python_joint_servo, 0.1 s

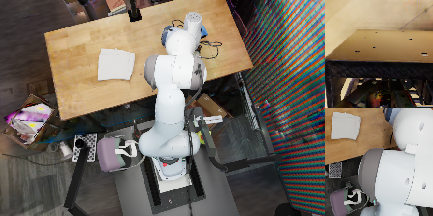R joints -13 27 -13 -118 8 145 5, 527 -263 68, -1 0 -100, 61 79 -1, 23. Camera -120 58 1422, 25 -6 -97, -26 -97 0
arm.servo_j([-0.234, 0.478, -0.227, -2.065, 0.147, 2.527, 0.086])
arm.gripper.move(0.023)

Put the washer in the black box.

arm.servo_j([-0.238, 0.471, -0.223, -2.078, 0.147, 2.540, 0.085])
arm.gripper.move(0.000)
